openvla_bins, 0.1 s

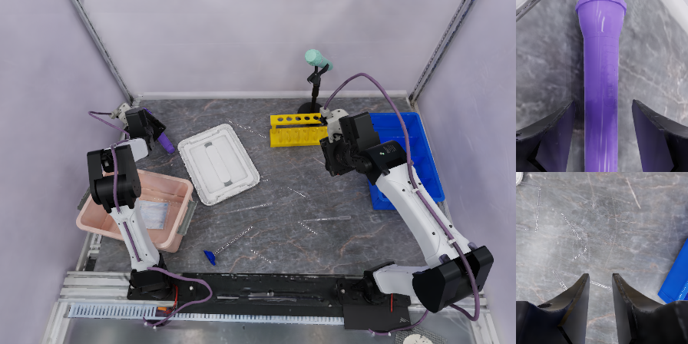R 202 -24 862, -23 -12 97, 92 -36 17, 23. L -391 -159 1174, -25 -42 87, 70 -70 -13, 53. Camera 967, -4 -50 -87

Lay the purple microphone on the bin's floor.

128 128 128 128 128 128 71 128 128 128 128 128 128 156
